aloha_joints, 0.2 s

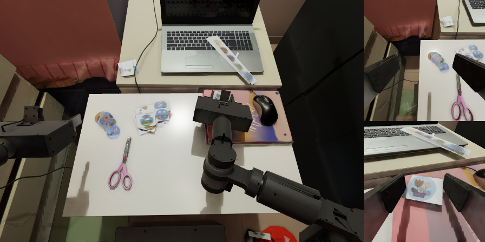R joints 155 -95 2 56 9 -73 -88, 648 -195 55, 81 -21 -55, -24 -97 1, 58. L joints -126 -90 142 -119 6 115 -50, 516 263 164, 67 1 -74, 2 -100 0, 86. Camera 313 -39 599, 41 -3 -91, -2 -100 2
[-2.194, -1.562, 2.473, -2.083, 0.102, 2.013, -0.871, 1.00, 2.713, -1.653, 0.026, 0.980, 0.159, -1.280, -1.544, 0.68]

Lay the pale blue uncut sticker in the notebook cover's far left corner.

[-2.192, -1.561, 2.473, -2.075, 0.098, 2.009, -0.867, 1.00, 2.707, -1.641, 0.029, 0.989, 0.152, -1.282, -1.539, 0.55]
